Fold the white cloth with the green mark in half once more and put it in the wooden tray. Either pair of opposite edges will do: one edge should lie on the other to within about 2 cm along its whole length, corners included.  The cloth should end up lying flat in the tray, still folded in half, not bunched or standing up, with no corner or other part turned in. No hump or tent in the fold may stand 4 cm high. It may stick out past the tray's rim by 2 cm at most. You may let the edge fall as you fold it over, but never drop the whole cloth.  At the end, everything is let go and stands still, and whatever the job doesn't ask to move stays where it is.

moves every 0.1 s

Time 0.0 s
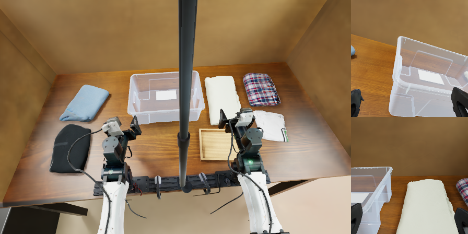C557 R561667368486501599599508513094 L443675360500509600595468503094

R510503503492501499460
R520506506484503498460
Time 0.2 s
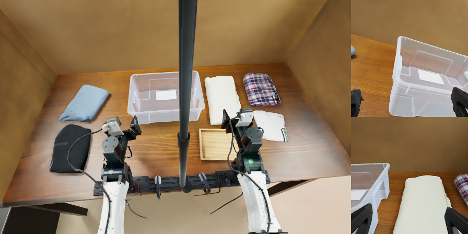C557 R562669368488504599599508512073 L443675360500509600595468503094

R524502507480502498470
R520489507483498498488
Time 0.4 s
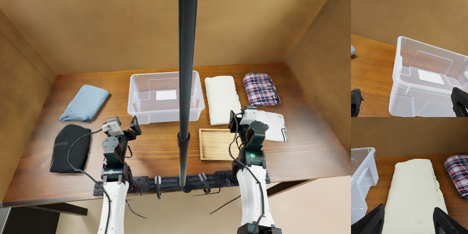C557 R569674369495521598599510503048 L443675360500509600595468503094

R518488508484497497494
R518490509483496496500
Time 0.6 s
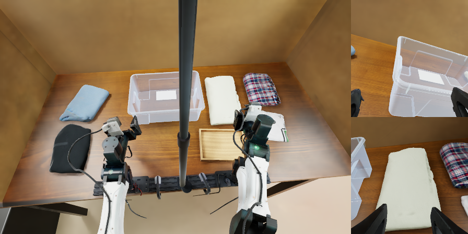C557 R574676370496537593599512499043 L443675360500509600595468503094

R519490510483496496500
R522489512484497495500
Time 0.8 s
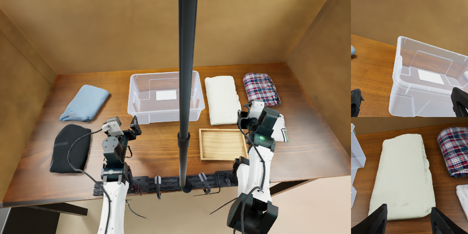C557 R577677371496547588599512498043 L443675360500509600595468503094

R524489513484498494500
R526490513484498493500
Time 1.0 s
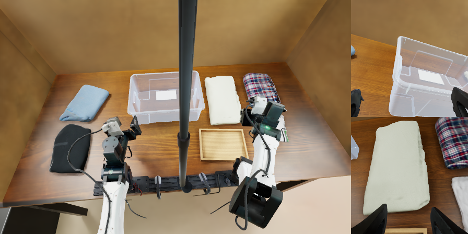C557 R582678372496561579599512496043 L443675360500509600595468503094

R529491513484499493500
R533493513483501492500
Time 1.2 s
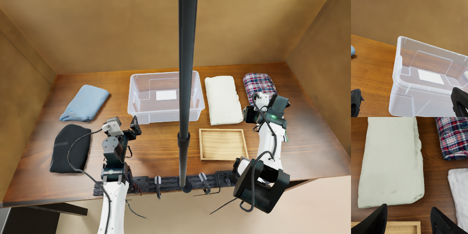C557 R586680373495571570599512494043 L443675360500509600595468503094

R535493513483502491500
R537493514482502491500
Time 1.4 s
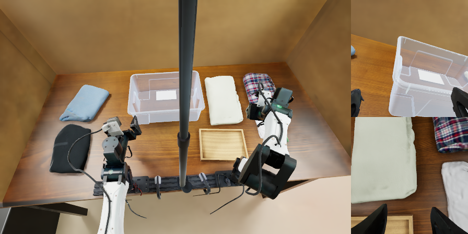C557 R590681375497580560599510492043 L443675360500509600595468503094

R538495513481502491500
R539496513481502491500
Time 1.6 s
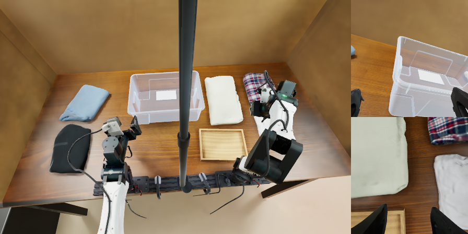C557 R595682376498587549599508490043 L443675360500509600595468503094

R529494510489502492500
R527495510490502492500
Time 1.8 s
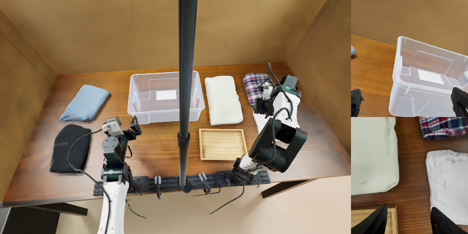C557 R598683377500591542599505489043 L443675360500509600595468503094

R525495508489502493500
R527496510488502494500
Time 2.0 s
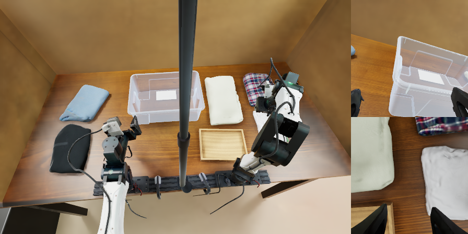C557 R601683378501594535599503488043 L443675360500509600595468503094

R521496507492501494500
R519495507494501494500
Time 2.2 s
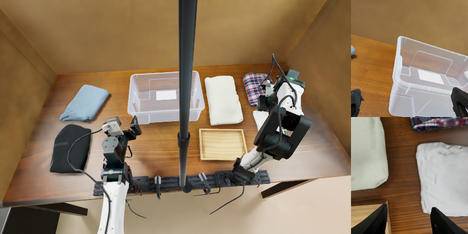C557 R603684378502596529599501487043 L443675360500509600595468503094

R517494506495501495500
R517495508494501496500
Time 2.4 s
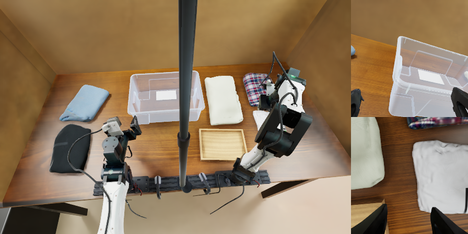C557 R605684378503597525599500486043 L443675360500509600595468503094

R516496507494501496500
R516496507495501496500
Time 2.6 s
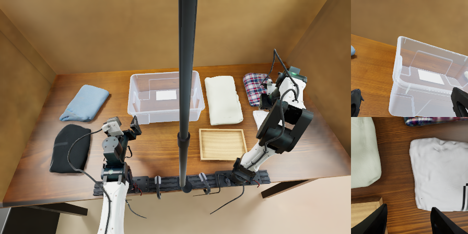C557 R607684379504598521599499486043 L443675360500509600595468503094

R516496506495501496500
R514495506496500496500
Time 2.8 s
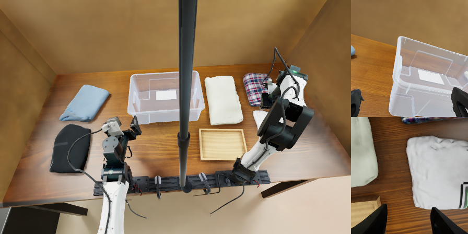C557 R608684379504598518599498485043 L443675360500509600595468503094

R512495506498500496500
R509495505500500497500
